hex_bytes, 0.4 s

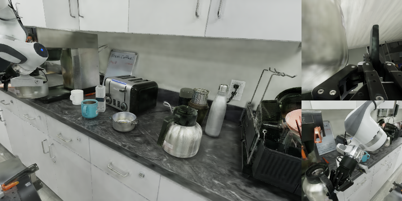R -765 246 788, -80 55 24, -40 -18 -90, 15. Camera 396, 3 34 94, 100 -9 0

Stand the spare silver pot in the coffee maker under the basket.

80E5BB7C681080281CFED
